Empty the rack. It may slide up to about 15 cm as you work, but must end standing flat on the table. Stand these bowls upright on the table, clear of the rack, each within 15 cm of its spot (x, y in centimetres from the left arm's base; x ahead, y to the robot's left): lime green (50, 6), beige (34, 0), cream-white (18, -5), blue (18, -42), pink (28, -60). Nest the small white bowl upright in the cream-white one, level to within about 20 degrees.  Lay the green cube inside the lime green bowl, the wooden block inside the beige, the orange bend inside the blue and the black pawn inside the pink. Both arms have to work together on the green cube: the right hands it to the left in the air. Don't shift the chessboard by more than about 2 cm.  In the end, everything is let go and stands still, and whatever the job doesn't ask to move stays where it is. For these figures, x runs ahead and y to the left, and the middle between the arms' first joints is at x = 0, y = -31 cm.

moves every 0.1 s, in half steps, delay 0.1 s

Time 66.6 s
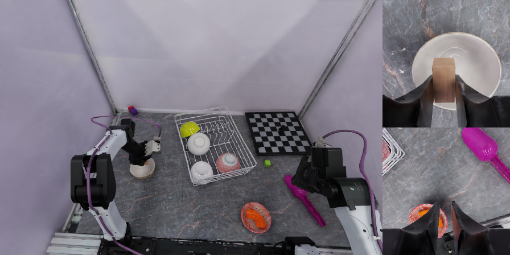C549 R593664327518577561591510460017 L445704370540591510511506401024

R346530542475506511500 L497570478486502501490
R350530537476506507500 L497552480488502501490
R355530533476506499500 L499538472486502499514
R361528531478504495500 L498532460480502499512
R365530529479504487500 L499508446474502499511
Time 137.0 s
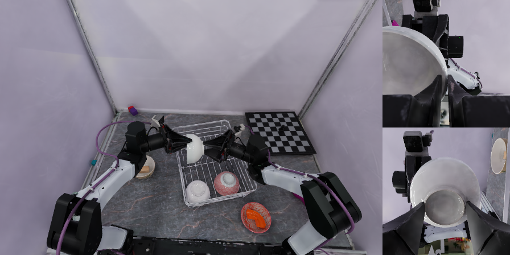C549 R512658360411502546502600498054 L502648359592507538507400501007

R500492500 L500492502500500498494
R500492502 L500492502500500498495
R500492502 L500492502
R500492502 L500492502
R500492500 L500492502
R500494500 L500492502
R500494502 L500492502
R500494502 L500492502
R500494500 L500494500
R500494500 L500494500
R500494500 L500494500
R500494500 L500494500
R500494500 L500494500
R500494500 L500494500
R500494500 L500494500
R500494500 L500494500
R500496500 L500494500
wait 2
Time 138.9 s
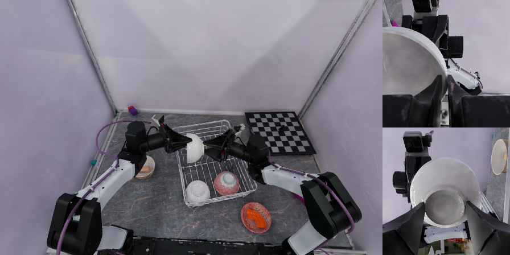C549 R512657361411502546502600499054 L502647359592506538506400500006

hold
hold
R500500498502500500515
R500500498502500500515
R500502492500496498513 L500500496
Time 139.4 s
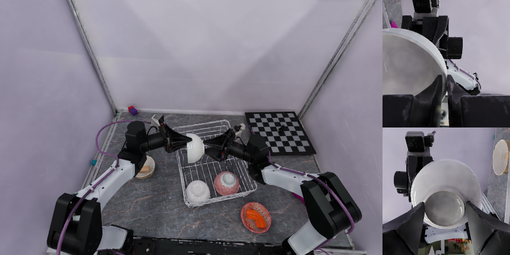C549 R512655361411499546500600501061 L502647359592506539505400503005

R501520486492492494500 L502504490506506504500
R527524487490490494500 L489512481508510506500
R551524487490490494500 L479518471506516508500
R570524495490496494500 L446550461503506520497
R578526506488506495500 L414584456502494534497
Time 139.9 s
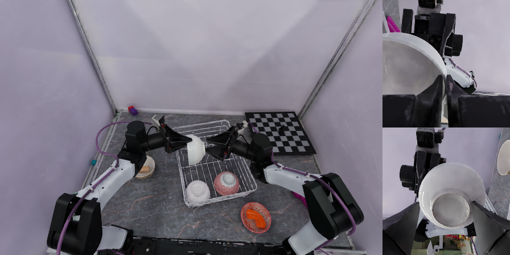C549 R516652361411496544498600506069 L502647358593507536505400506004

R550544498482502493500 L400614429509486554497
R522562491476498491500 L405640401511490570497
R503572488472494491500 L416650386516500587497
R497572486472494491500 L417656390517506601497
R497572488472496491500 L407656404518514615497
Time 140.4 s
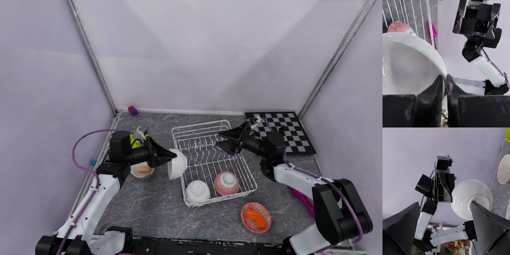C549 R525647363413492548498599512069 L487657348585526545528404501004

R498570490472496491500 L400646411518520623497
R498564492474496493500 L398626417520534631497
R498548496480498493500 L396608419523546635497
R498536500484498495500 L402596423521560637497
R498528502488500497500 L400590429519568637497
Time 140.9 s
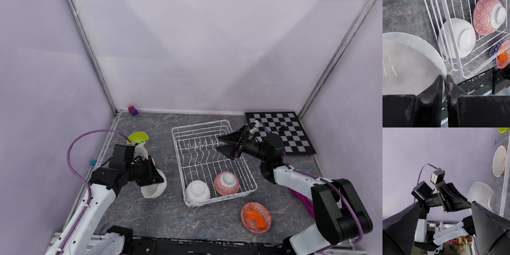C549 R525653361412498547499600504069 L471680333553573544584448485004

R498518502492500498500 L435586441520574617497
R498512502 L466582456521576595497
R498506502 L478600467513560567497
L475626471502544550497
L461624480498524538497
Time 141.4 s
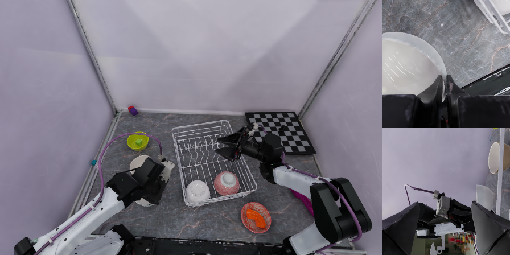C549 R525656362412501547501600499069 L469693322527589536583498444004

L457604486497516530497
L466572492499514524497
L470554491499514520497
L472538493501514518497
L472532491501514518497
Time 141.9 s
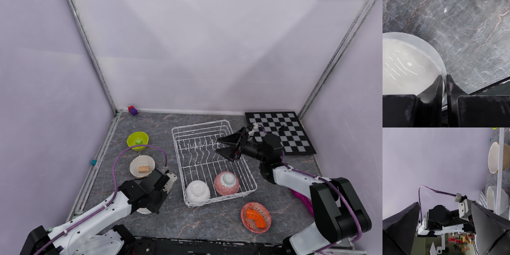C549 R525656362412501547501600499069 L466706320519593532581503442004

L470528491499514518497
L469526489499514518497
L469526489499512518497
L467526490499512518497
L471522489499510516497
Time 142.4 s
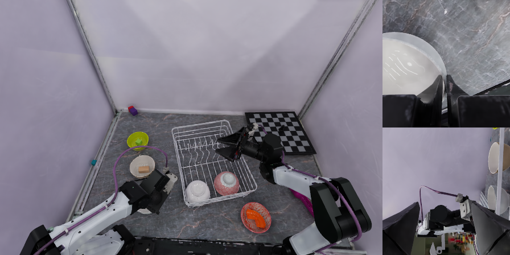C549 R525656362412501547501600499069 L465708320519593532581504441004

L480514493499510512497
L486508495498506508497
L492506494496504506497
L494506492
L496504492
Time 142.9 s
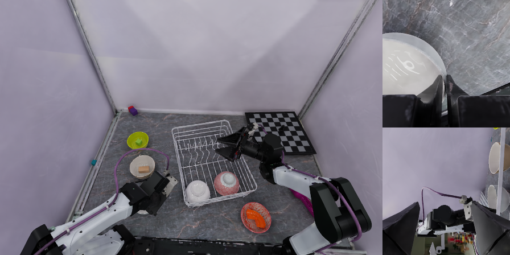C549 R525656361412501547501600500069 L463709320515593532577509437004

L496504492
L496504492
L496504492
L496504494
R502526508494506490500 L496504494496498500521
R505554514489512479500 L498504494496498500521
R504592496482518455508 L493504488494498502518
R503620478479524433508 L495500488
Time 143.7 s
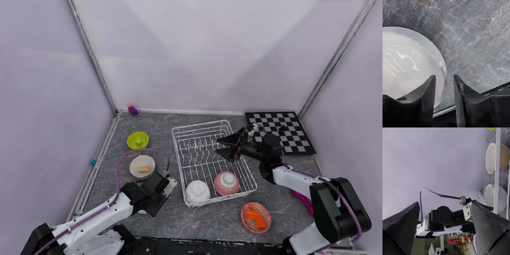C549 R525659362413505548504600497069 L462710319513594531577510437023

R499616448486518411507 L485490477492498504500
R503600430495510398500 L476478463488498507500
R508582428504496384500 L491442476496504494500
R515570435512488375500 L514408495505512480500
R521558441518476367500 L521370551522500461516
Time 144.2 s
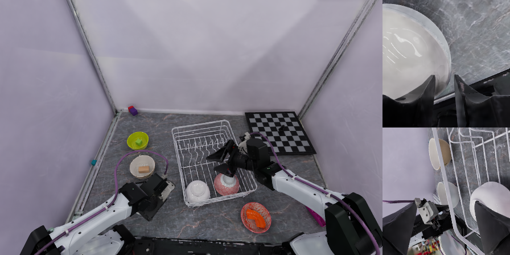C549 R519677351427548550550586491076 L457708313508597524576510436024

R529556441521466361500 L515352593534484448516
R520552449523456361500 L484346627542466448512
R512550457525448361500 L469344642550460452500
R484550465525450389500 L461342642556462461500
R461544472524454417500 L457342644563464469500
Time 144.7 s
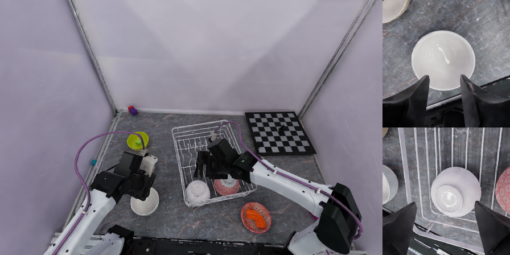C549 R509685340461580545592532523076 L452686330521587545590501457039

R485540483515470445500 L470366620555476479500
R508534494510484461500 L477386595547484486500
R528514505507496476500 L495416564536494490500
R531498511507502484500 L502434546528500493500
R524496509505502488500 L508444536526502493500
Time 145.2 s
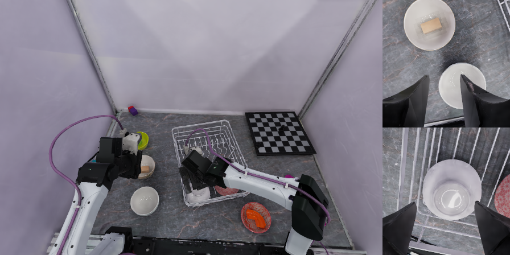C549 R504694335475586544591505541076 L445672344517576563596501473039

R522496507503502488500 L508446534524502493500
R522496505502500490500 L508446532524502493500
R522496505502500490500 L508446532524502493500
R518494505502500492500 L505452530522502493500
R512492505502502494500 L505466522516502495500
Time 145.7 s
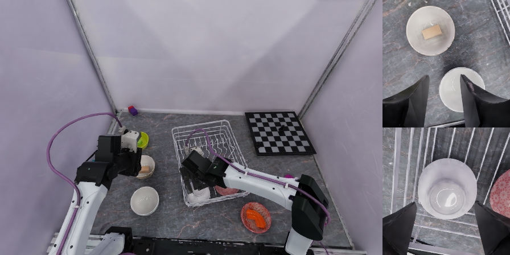C549 R505695335478587544591502541076 L445668347518573566596500473039

R506492508 L503482512510502498500
R502492508 L502492504
R498496506
hold
L498502496
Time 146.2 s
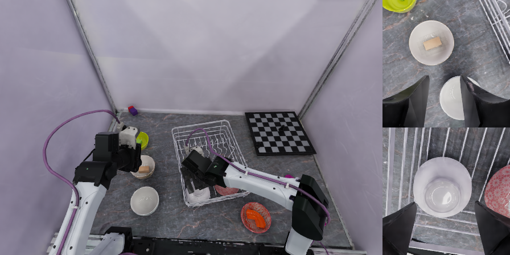C549 R507694335480587545591499541076 L446665349520568570596500472039

L498502496
L498504496
L498504496
L498506498
L498506498
L498506498
L500506498
L500506498
